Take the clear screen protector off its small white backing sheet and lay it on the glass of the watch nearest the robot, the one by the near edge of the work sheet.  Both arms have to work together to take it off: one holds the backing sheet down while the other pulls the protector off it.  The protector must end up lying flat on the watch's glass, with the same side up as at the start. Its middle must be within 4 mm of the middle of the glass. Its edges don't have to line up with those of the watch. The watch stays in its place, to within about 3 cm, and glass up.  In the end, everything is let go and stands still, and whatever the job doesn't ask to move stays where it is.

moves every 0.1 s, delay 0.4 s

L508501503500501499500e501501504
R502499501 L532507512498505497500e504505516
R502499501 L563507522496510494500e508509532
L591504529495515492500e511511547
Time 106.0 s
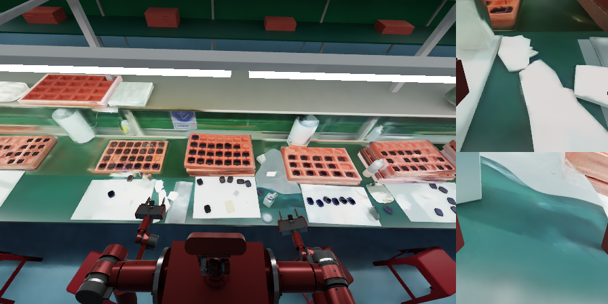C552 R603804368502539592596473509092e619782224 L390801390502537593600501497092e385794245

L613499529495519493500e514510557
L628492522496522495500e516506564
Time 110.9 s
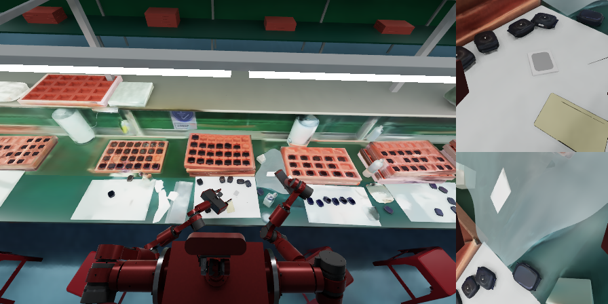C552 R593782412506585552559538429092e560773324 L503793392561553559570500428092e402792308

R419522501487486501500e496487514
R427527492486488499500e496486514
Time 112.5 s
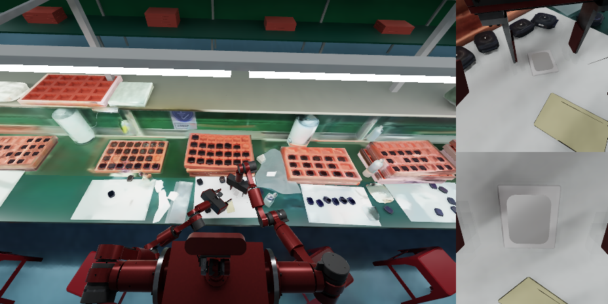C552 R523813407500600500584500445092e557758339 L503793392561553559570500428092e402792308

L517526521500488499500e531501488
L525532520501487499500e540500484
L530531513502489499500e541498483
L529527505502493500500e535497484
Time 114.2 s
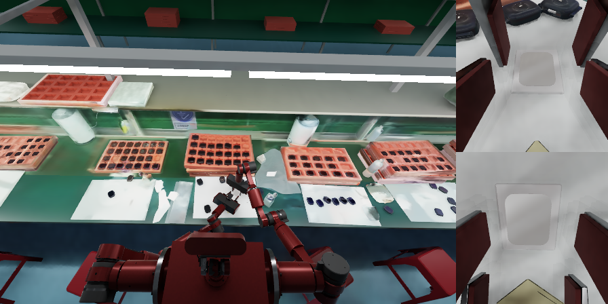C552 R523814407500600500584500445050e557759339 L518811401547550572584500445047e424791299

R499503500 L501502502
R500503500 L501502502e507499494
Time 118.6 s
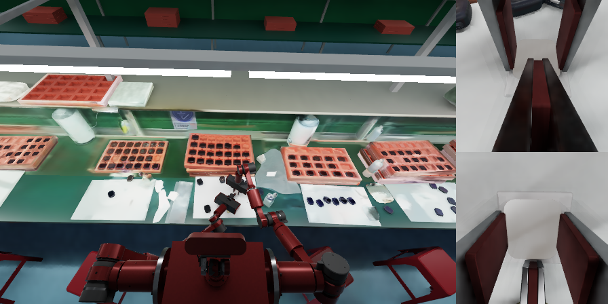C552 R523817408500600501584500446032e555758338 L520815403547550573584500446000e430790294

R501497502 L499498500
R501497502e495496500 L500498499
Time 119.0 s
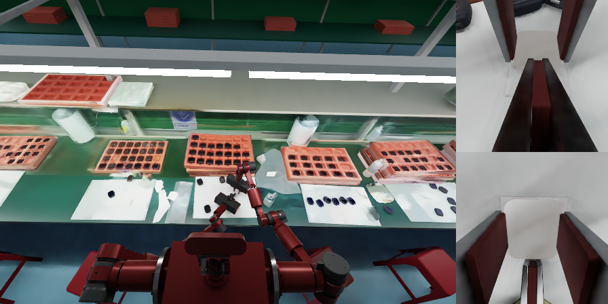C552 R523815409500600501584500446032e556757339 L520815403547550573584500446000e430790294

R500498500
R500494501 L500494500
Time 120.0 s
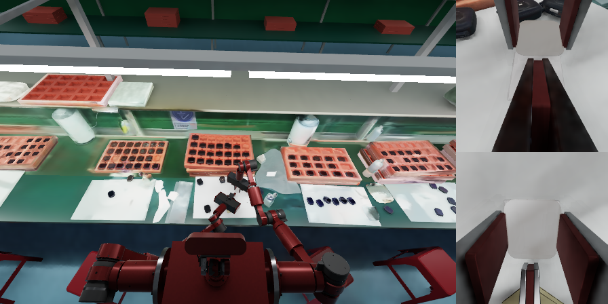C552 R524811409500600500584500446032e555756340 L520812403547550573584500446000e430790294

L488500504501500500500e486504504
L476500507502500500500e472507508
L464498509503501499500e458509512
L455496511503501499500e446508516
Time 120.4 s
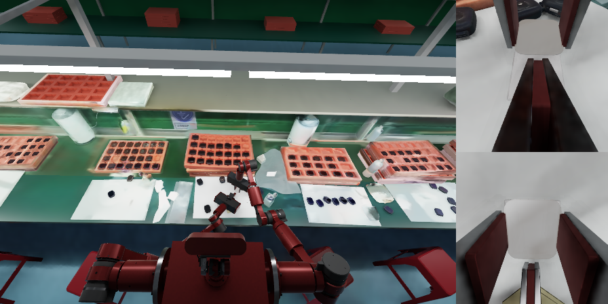C552 R524811410500600500584500446032e555756340 L519813403547550573584500446000e430790294

L448493511503501500500e436505521
L443489510503502500500e428499523
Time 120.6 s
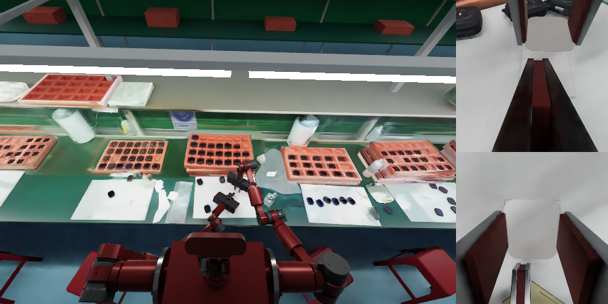C552 R524811410500600500584500446032e555756340 L516813404547549573584500446000e426791295

L439486507502503500500e421492524
L438482504502504501500e417484524
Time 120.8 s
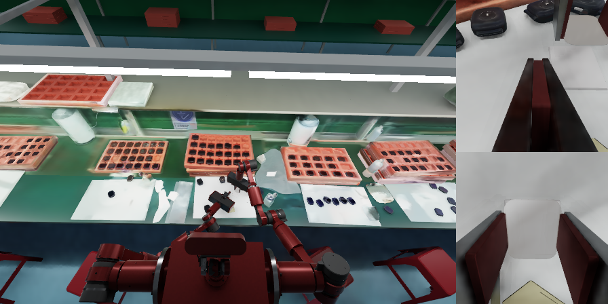C552 R524811410500600500584500446032e555756340 L508812406548547574584501445000e417793298

L438479500501504501500e417475523
L438476496499504502500e418467521
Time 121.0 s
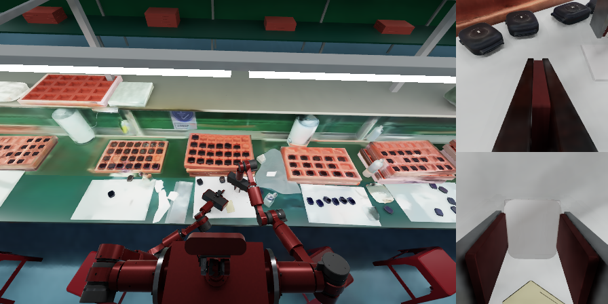C552 R524811410500600500584500446032e555756340 L497810408549545574583501445000e403794303

L441475492498504502500e422460518
L444476488497504502500e427455513
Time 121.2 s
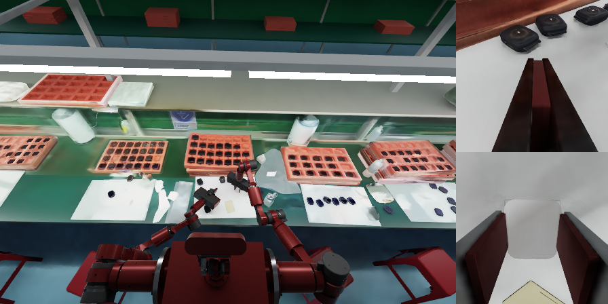C552 R524811410500600500584500446032e555756340 L484806409551544574582502443000e386791308

L449477486496503503500e435452509
L455478485496502503500e444452506
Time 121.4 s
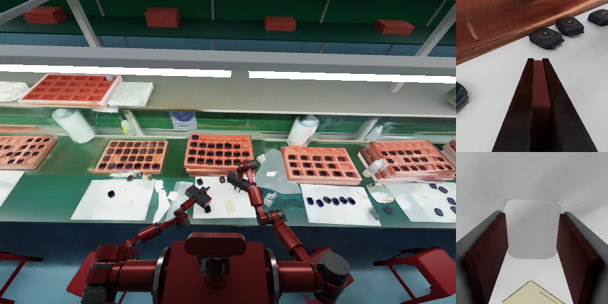C552 R524811410500600500584500446032e555756340 L472801409553544572580502440000e369786313

L461480484496502503500e453455502
L468484485496502502500e463462499
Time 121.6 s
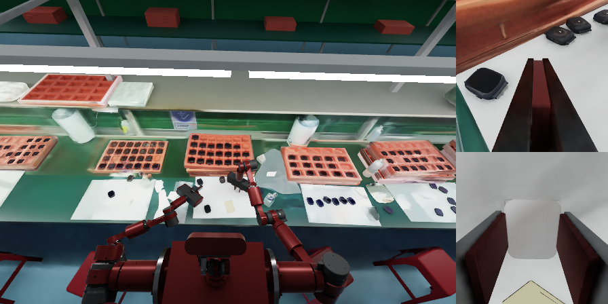C552 R524811410500600500584500446032e555756340 L459795407555546570578502438000e353777317

L477488489497501502500e474471499
L487493494e486483500
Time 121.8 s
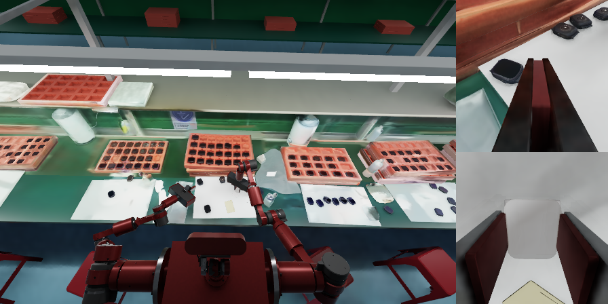C552 R524811410500600500584500446032e555756340 L450790404555549567577501436000e340767318

L495497498e495494500
hold
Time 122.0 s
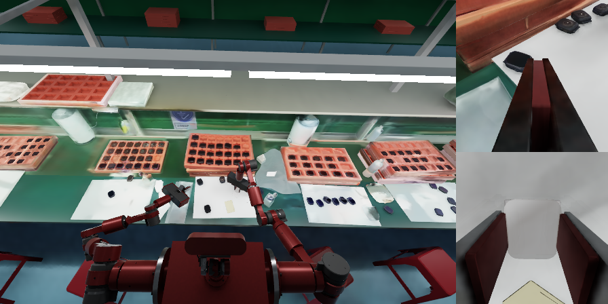C552 R524811410500600500584500446032e555756340 L442786401555552565576501435000e331759319

hold
hold
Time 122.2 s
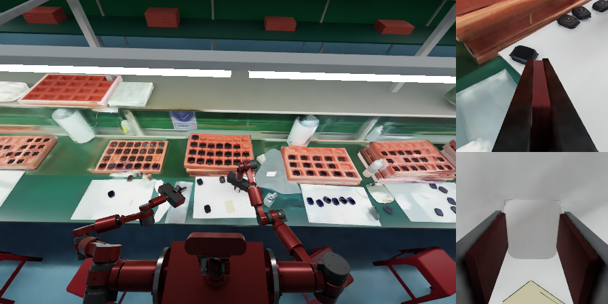C552 R524811410500600500584500446032e555756340 L438784399555554564575501434000e326753319

hold
R486500495500494500500e494497499
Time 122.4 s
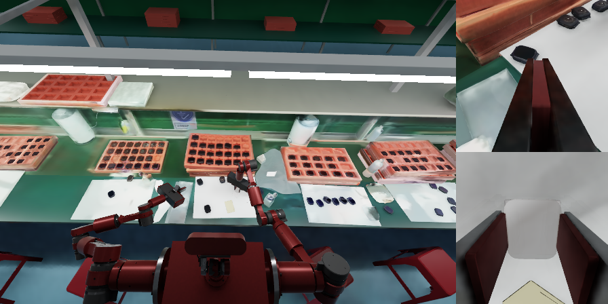C552 R524811410500600500584500446032e555756340 L437783399555554564575501434000e325752319

R451499480500478500500e480494494
R414499459500461501500e465490487
R397499441500452501500e456488480
R403500434500452500500e456487477
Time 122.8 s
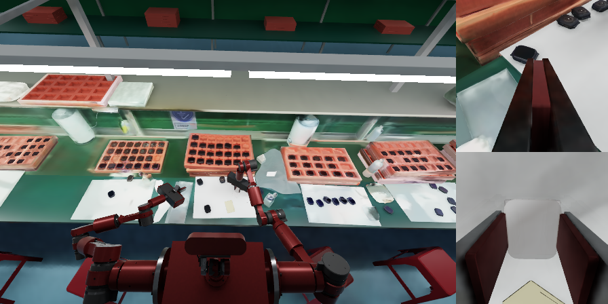C552 R523811409500600500585500447032e554755339 L437783399555554564575501434000e325752319

R424500440500459499500e464488479
R455500460500475499500e477492486
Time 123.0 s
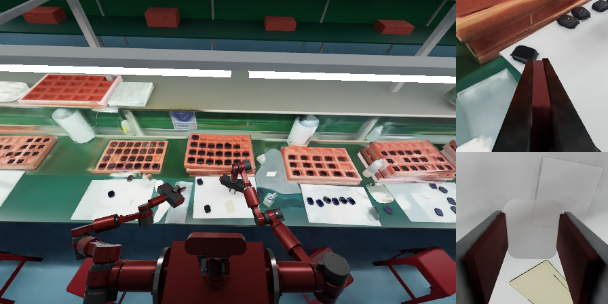C552 R510811404500600500594501466032e549754338 L437783399555554564575501434000e325752319

R483500484500491499500e491497494
R496500497
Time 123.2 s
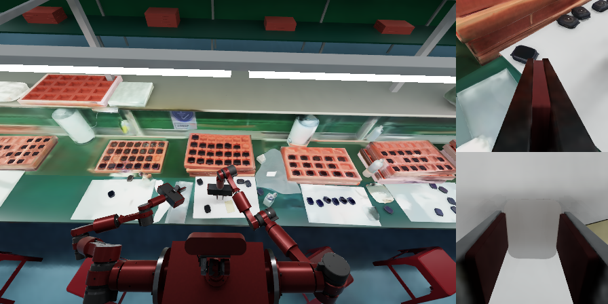C552 R488811391499600500600501503032e540752334 L437783398555554564575501434000e325752319

hold
hold
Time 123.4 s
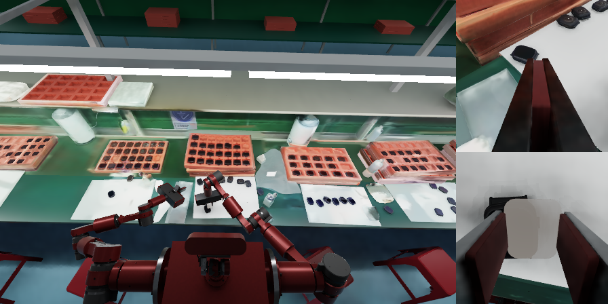C552 R474811379500600499596501529032e533749330 L437783399555554564575501434000e325752319

hold
R501501499 L500500500500500500540
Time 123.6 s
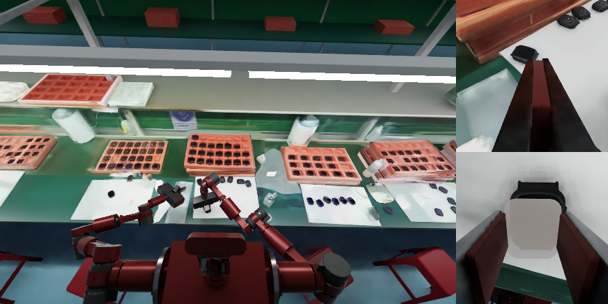C552 R471811377500600499594500533032e531748329 L437783398555554564575501434000e325752319

R501503499 L500500500500500500540
R501504500 L500500500500500500526e506514492
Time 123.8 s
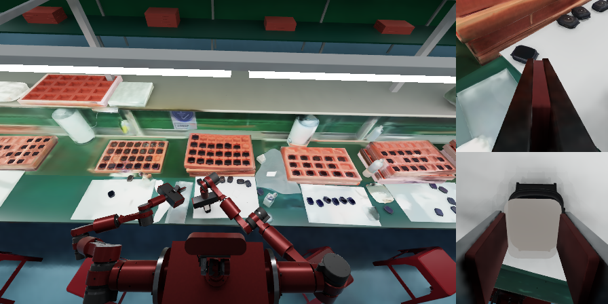C552 R471811378500600500594500533032e531748329 L437783398555554564575501434000e325752319

R501504500 L500500500500500500506e509519489
R501504500 L501501498
R501503500
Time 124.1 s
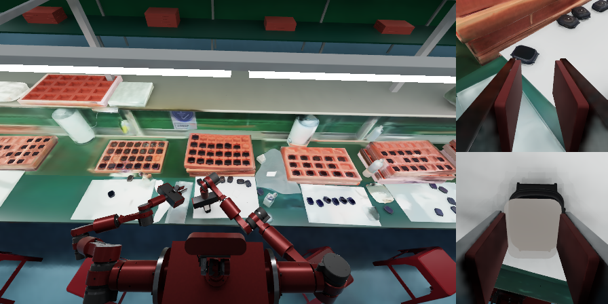C552 R471811377500600500594500533032e531748329 L437783399555554564575501434030e325753319

R501502500e498504493 Le510518490
R501503500e497504493 Le512523487
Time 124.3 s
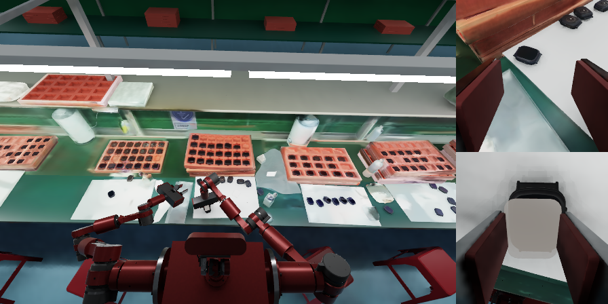C552 R471812377500600500594500533032e531749329 L437783399555554564575501434045e326754317

R500504499 L501502498
R500503499
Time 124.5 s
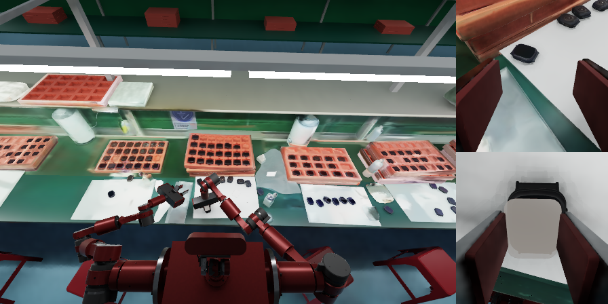C552 R472812377500600500594500533032e531749328 L437784398555554563575500434046e327756316

hold
Le507511494
